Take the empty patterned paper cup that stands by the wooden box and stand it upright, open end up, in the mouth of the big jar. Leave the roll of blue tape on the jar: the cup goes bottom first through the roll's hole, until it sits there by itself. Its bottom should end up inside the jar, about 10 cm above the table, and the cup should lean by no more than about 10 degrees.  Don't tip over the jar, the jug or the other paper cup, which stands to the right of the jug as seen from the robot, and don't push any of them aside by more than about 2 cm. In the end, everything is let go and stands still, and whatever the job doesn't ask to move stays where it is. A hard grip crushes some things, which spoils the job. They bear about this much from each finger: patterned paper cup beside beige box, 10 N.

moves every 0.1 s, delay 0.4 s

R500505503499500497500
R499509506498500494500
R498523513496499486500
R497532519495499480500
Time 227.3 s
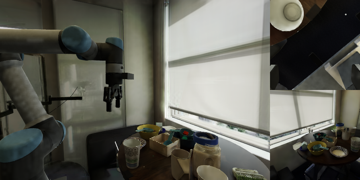C503 R476531396496600501472500404085

R497544524493498474500
R498547526493499472500
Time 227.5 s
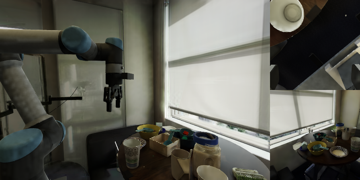C503 R476532396498600500472500404085

R500552525492498471500
R501552523492499470500
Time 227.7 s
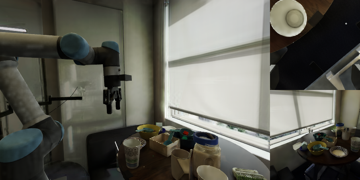C503 R476536398508600497473500404085

R504550517492499473500
R506547513493499475500
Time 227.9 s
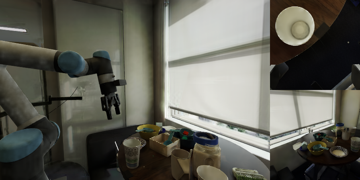C503 R476545404529595492474500403085

R506535506495499483500
R504525501496499488500
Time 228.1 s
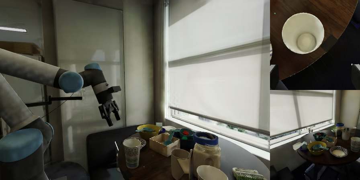C503 R477552408542590489475500403085

R502511498498500495500
R500507498
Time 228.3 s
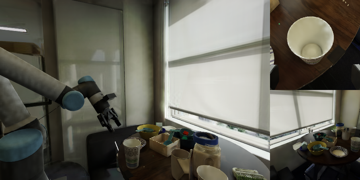C503 R478562412561578485475501403085

R498502499
R498502499
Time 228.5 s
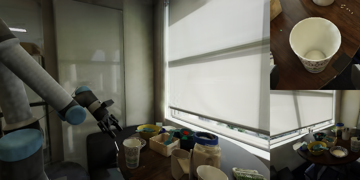C503 R480567412568572484476500403085

R498502499
R498502499
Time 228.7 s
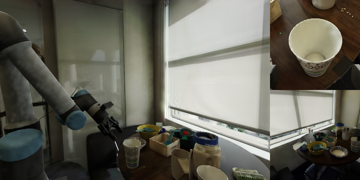C503 R480568412569570483476500403085

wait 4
R503505499
R507509498
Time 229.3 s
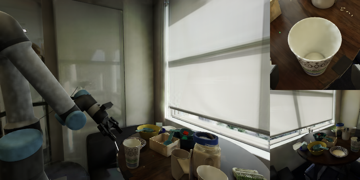C503 R480568412569570483476500403085

R517520496
R524526494
R528531493500499501500
R527528493
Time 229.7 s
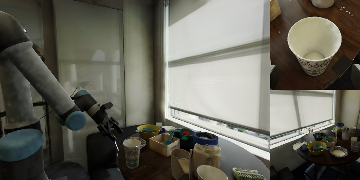C503 R481570412569570483476500403085

R522524494
R519519495
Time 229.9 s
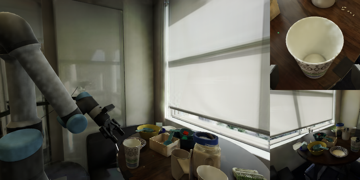C503 R483573411569570483476500403085

R514513497
R512510498
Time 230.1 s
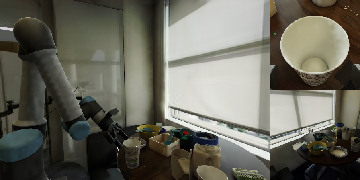C503 R489579409568571483477499403085

R507504500501500499495
R505501500501500499495
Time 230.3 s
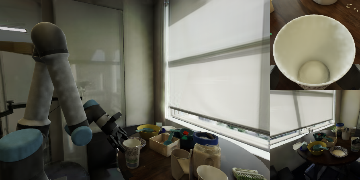C503 R492583408568571483477499403085

R503499501500500499495
hold
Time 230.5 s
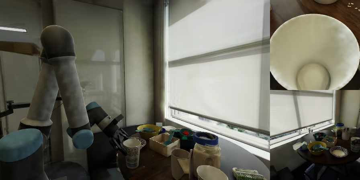C503 R494585408568571483477499403085

hold
hold
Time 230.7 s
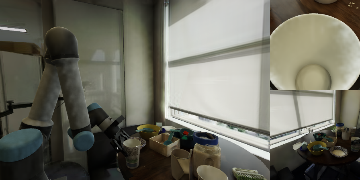C503 R495586408569571483477500403082

hold
R501495500
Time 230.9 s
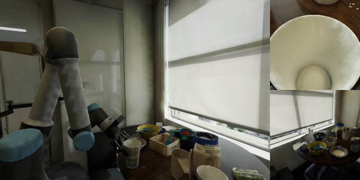C503 R495586408569571483477499403080

R500491500
R500487500
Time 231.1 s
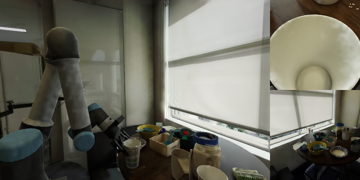C503 R495586408569571483477499403079

R501486500
R502478500
R502471500
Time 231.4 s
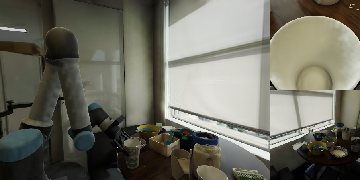C503 R495585408569571483477499403079

R505455499
R508445498
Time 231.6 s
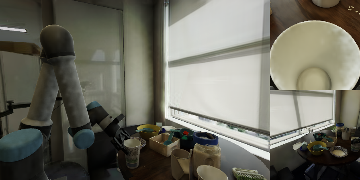C503 R495583408569571483477499403079

R515435497
R518435496
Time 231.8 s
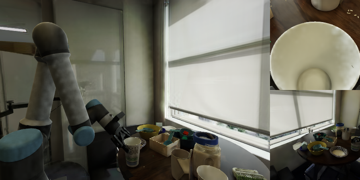C503 R496578408569571483477499403079

R527437494
R532440492
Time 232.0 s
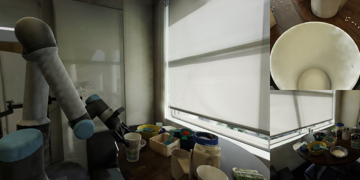C503 R496572408569571483477499403079

R542448490
R547454489
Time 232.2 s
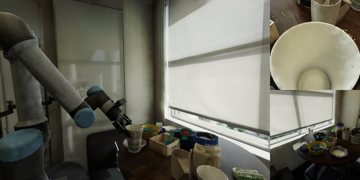C503 R499560407569571483477499403079

R549467488
R546476489
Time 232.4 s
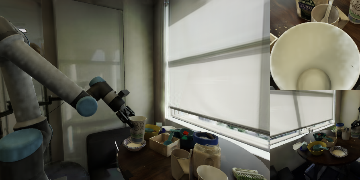C503 R504549406569571483477499403079

R533488492
R522492495
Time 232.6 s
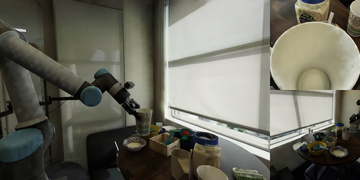C503 R512540404569571483477499403079

R509497498
R504499499
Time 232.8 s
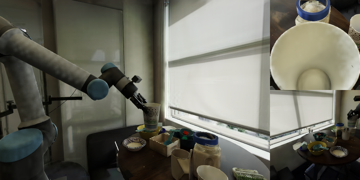C503 R521534402569570483477500403079

hold
hold
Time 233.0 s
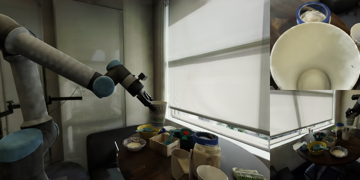C503 R527531401569570483477500403079

R507500498
R513500497
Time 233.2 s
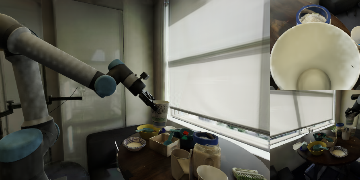C503 R528531400569570483477500403079

R532498493
R545497490
R561497486
